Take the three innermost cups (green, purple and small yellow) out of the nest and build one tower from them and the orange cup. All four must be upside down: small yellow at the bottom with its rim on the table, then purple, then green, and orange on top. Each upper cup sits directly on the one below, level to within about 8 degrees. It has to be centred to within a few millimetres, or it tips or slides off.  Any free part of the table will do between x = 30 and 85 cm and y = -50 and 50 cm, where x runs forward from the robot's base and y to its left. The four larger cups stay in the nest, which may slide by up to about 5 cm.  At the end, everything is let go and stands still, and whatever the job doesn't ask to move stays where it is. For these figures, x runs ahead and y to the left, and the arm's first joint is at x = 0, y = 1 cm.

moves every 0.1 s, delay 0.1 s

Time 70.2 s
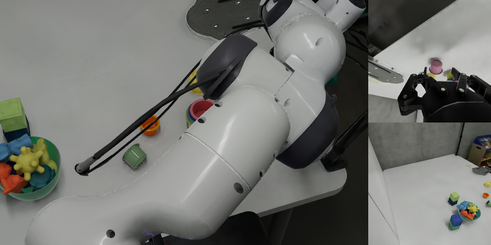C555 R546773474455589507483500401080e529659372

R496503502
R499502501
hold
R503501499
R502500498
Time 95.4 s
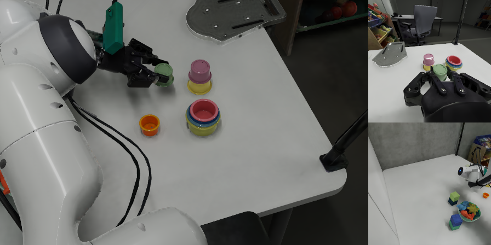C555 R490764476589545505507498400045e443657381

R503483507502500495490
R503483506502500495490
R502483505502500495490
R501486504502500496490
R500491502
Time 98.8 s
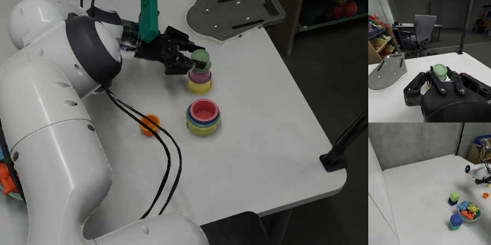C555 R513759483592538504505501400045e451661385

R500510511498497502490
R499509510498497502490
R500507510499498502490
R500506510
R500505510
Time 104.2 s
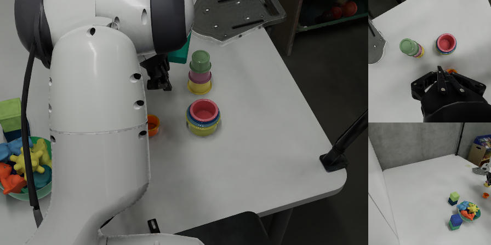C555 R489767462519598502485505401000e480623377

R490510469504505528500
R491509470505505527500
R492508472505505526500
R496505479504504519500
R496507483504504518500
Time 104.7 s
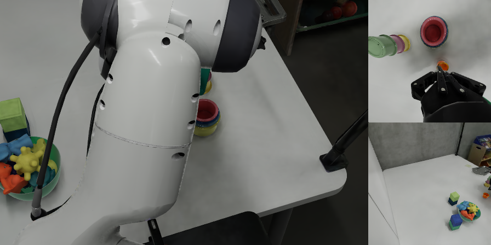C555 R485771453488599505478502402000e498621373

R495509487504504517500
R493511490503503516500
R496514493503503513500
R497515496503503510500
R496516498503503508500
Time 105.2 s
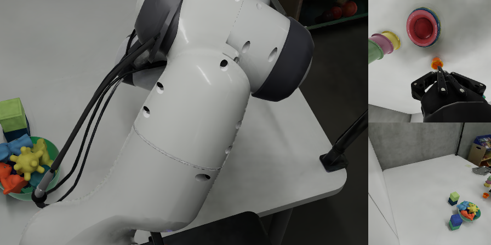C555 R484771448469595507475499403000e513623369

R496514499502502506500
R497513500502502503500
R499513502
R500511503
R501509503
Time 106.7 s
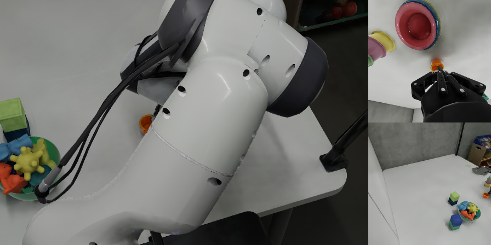C555 R482777448464593510473500404000e518629369

hold
hold
hold
hold
hold
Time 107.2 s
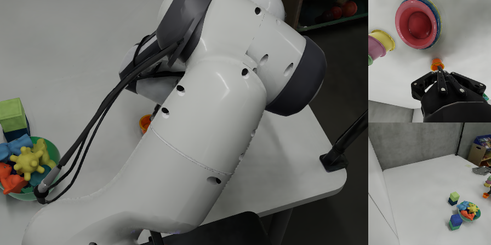C555 R482777448464593510473500404000e518629370

hold
R499501501
R496504502
R493511504
R490517505
R490523506
R490526506
R492523505
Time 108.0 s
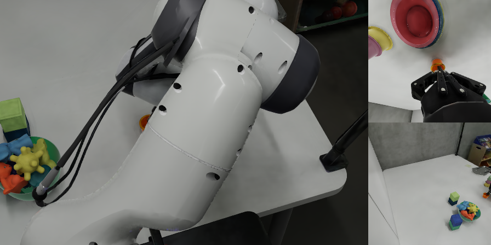C555 R480780448465593509474500403000e516631372

R494519505
R496512504
R498507504
R499504503
R499503502
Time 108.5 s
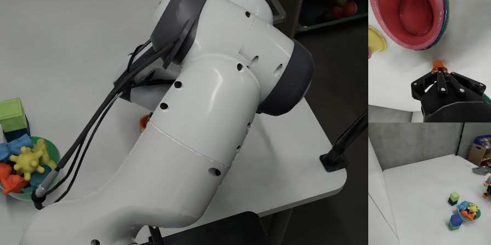C555 R478785449464593510474500403000e516636374

R499502502500501501533
R499502501500501501533
R499502501500501501531
R499502501500501501522
R499502501500501500522
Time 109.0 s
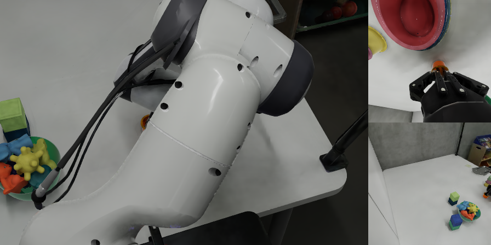C555 R478785450464593510473500404011e516636374

R499502501500500500522
R499499500500500500522
R499496500500500500522
R499487500500500501522
R499478500500500501522
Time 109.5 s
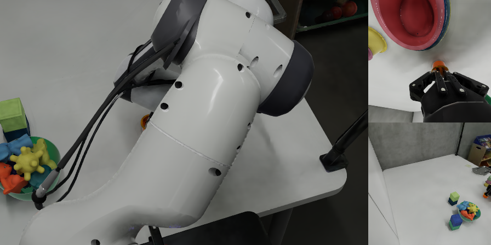C555 R478785450464593510473500404011e516636374

R499472500500499501522
R501467498500499500522
R502470494499499499522
R502475489498499499522
R501481486497498499522
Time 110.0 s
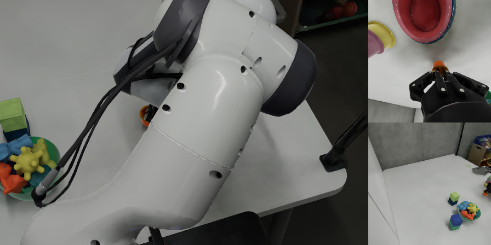C555 R478780454464592513471502404011e517634373

R501485484497498500522
R501487485497498500522
R501487485497498500522
R501487486497498500522
R501488488497498499522
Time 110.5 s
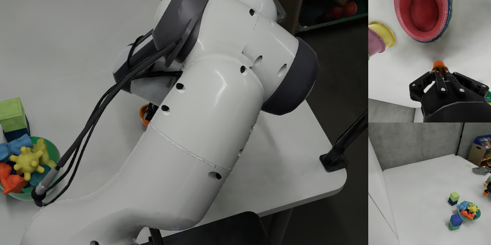C555 R478779452463592512472501404011e516632372

R501490492498499499522
R501494495499499499522
R500498498500500500522
R499501500500501500522
R499503502500501500522
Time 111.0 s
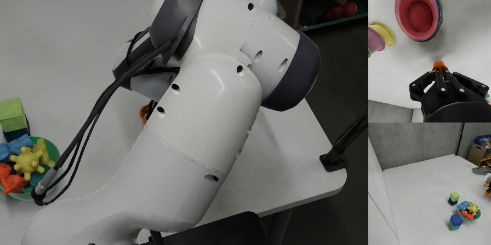C555 R478775449464593509474499404011e516628370

R499503503500501500522
R500503504501500500522
R500503504501500500522
R500503504501500500522
R500503504501500500522
R500503504501500500522
R500503504501500500522
R500503504501500500522
R500503504501500500522
R500502503501500500522
R500501502500500500522
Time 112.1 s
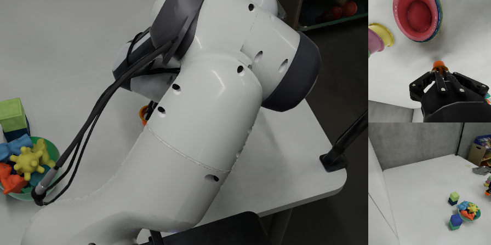C555 R478776449464593510473499404011e516628370

R500501501500500500522
R500500501500500500522
R500500500500499500522
R500499500500499500522
R500499499500499500522
R500500499500500500522
R500500499500500500522
R500500499499500497522
R500500498498500495522
R500500498495501488522
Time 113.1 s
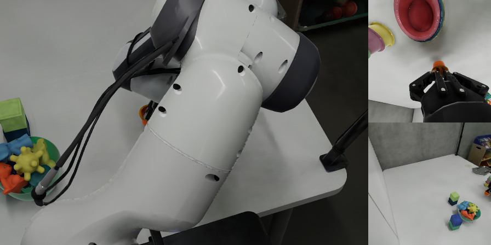C555 R478776450464593510473500404011e514629371

R501499498493503482522
R501496498491504476522
R500492499490504473522
R500491498489505472522
R502491497489505472522
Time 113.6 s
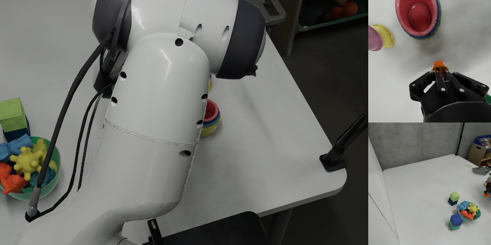C555 R477779450486599502472498404011e496626377

R505495496489506472522
R508498495489506473522
R509501496489506473522
R509505497490506473522
R508509498490506472522
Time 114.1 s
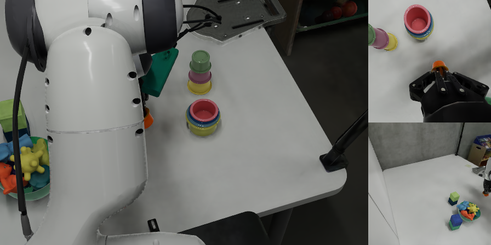C555 R475777448519598489469496405011e471626379

R507511499490506472522
R506512500490506472522
R505512501491506472522
R505512502491506471522
R506511502491505471522
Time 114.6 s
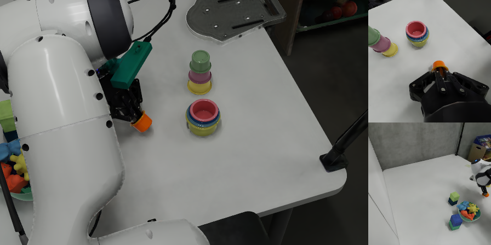C555 R475778447549584476464495407011e455637381

R505511503491505471522
R505511503491505471522
R505513503492505474522
R505515504493504478522
R505515504495504484522
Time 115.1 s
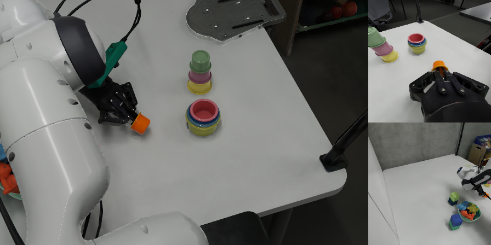C555 R475780446572560466459497409011e445658382

R505515503497503489522
R505513502499503493522
R505509501499503496522
R505505499499503497522
R505502498499503498522
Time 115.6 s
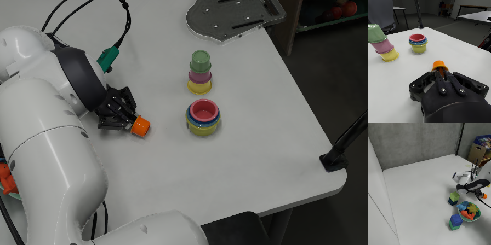C555 R475784447578551464459499409011e444674382

R505502497499503499522
R505502496499503499488
R506502495499503499488
R505503495499503499488
R504503496
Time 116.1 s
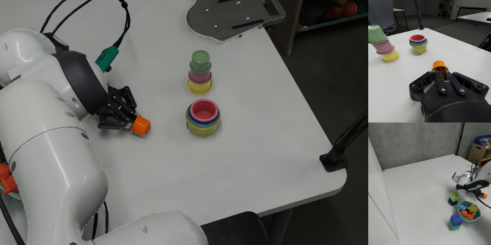C555 R475784448579550463458499409011e445676382

R502502498
hold
R498500499
R497500499
R500500500500500500500
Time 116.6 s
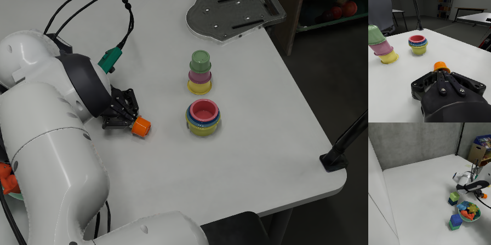C555 R477784447578549462457499410000e446678382

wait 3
R498499501
R495498502
R489495506
R483493508
R479490509500500502500
R478489510501499504500
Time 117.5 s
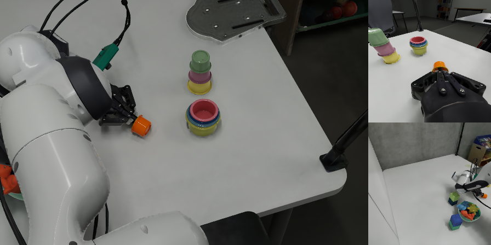C555 R474782449579549462456501410000e446679382

R484481507503499509500
R490473504505499514500
R496471498507499521500
R501469489509500525500
R505475479509501528540
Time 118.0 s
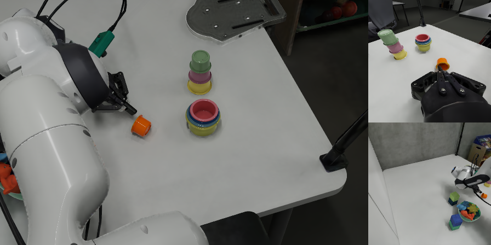C555 R470778456573560469458503409000e446669382

R509482467508501529540
R511493457507501529540
R510499455507499529540
R506497460508498529540
R503493465509497529540
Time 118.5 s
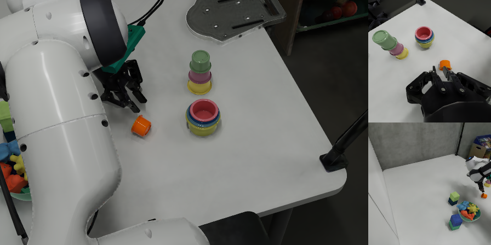C555 R475775455547586479456502410040e457639382

R502490469510497529530
R501488472511497529521
R502488473512497529512
R502488475512497528500
R502488476513497527500
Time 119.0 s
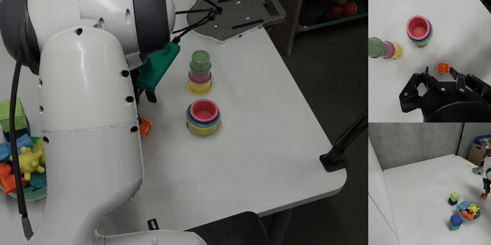C555 R478776452518598490455500411071e472626379

R502488477513497527500
R502488478514496526500
R503488480514496526500
R504488481514496525500
R504489483515497525500
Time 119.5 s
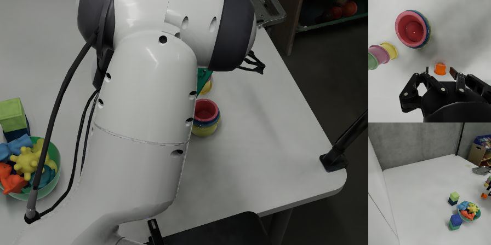C555 R481775448484599505455497411071e498623374

R501493486515497524500
R497498488515497524500
R492503491514497520500
R487507495512498516500
R484506497509498509500
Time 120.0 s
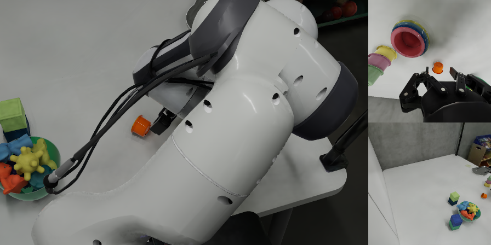C555 R486773445456588518456496410071e528630362

R480505498507497504500
R480504500505496501500
R484501500504496499500
R489500500503496498500
R492500498503496497500
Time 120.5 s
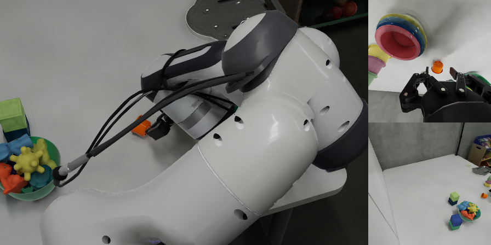C555 R482776445449583522455496411071e536637359

R493500498503496497500
R492500497503496497500
R492500497503496497500
R493500496502497497500
R495500494501498498500
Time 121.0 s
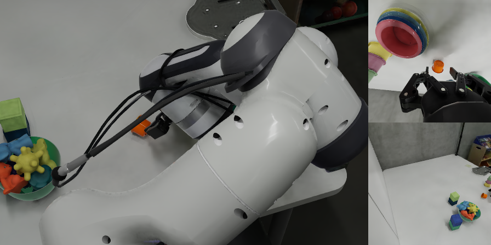C555 R481776446449583523457498410071e535638360

R499500493
R502500494
R505500495
R505499497
R504498498
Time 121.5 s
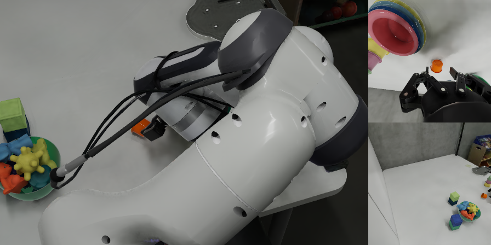C555 R480776445449583523458500409071e535637360

R503497498
R501498499
R500499499
hold
hold
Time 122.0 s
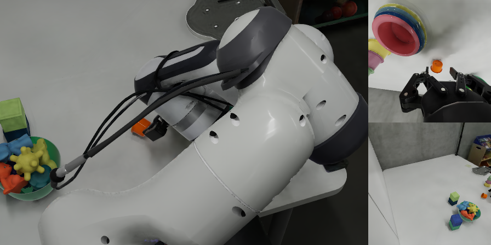C555 R481776445450584523458500409071e534637360

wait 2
R497504501500502500500
R495508501499503500500
R490516504499506500500
R485523507500509500500
R481529511501508501500
R479533512501506501500
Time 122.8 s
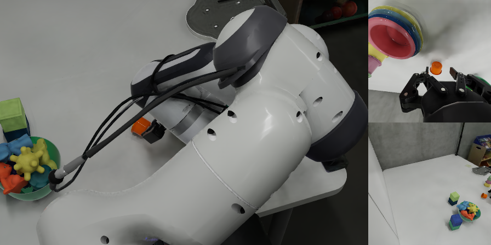C555 R479778444452584524455499411071e533638362

R483529513501505501500
R489524515501504501500
R494517514501503501500
R498512513500503501500
R499508511500503501460
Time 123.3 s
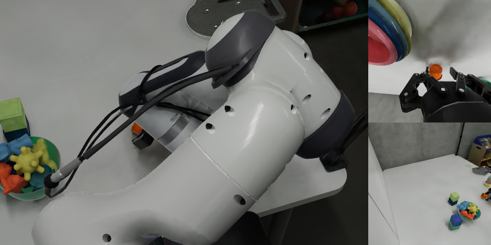C555 R474785445452584525453499412071e531644367

R499507510500503501460
R498507509500503501460
R497507508500502501460
R497507507500502501460
R498504505500502501460e500506503
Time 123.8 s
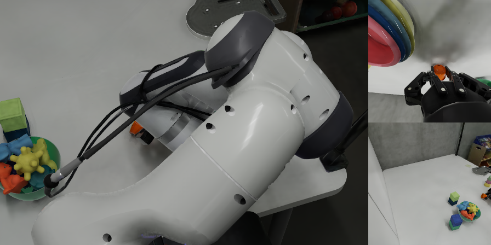C555 R475785446453584525452500412041e531644367

R498501505500502501460
R498498504500501501460
R498490504500501500490
R498483504500501499490
R500479505499499493490
R501476506497497488490
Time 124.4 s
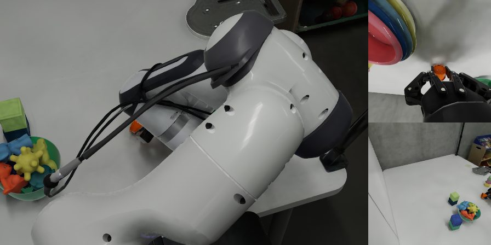C555 R475784448453584526451500413041e529643368

R504477507495496481490
R506478508493494475490
R508477511492494472490
R509474514492494472490
R511472516493494472490
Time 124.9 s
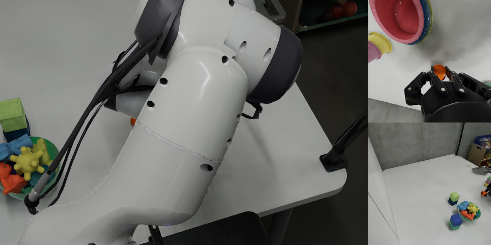C555 R476780451473594519458507409041e508630375

R513473515493495473490
R515475512492495473490
R516477510492494473490
R517479510492494473490
R518481510491494473490
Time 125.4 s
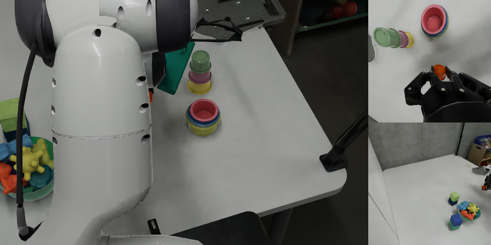C555 R478769459506599512469514406041e475620375

R519482510491494473490
R520482511491495472490
R520485512492495472490
R521488513492494471490
R520492515492494471490
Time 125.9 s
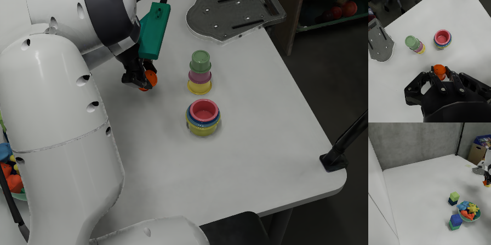C555 R481757465537593507481514403041e458620372

R521495516492494471490
R521497517492494471490
R522499518492494470490
R521501517492495471490
R520504516493495473490
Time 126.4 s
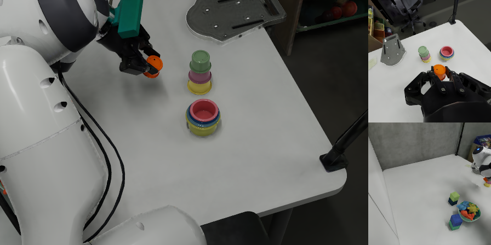C555 R485750471567574505495511401041e446629373

R518506514494496477490
R518507512494496479490
R518507510494497479490
R518507509494497479490
R515509506495498484490
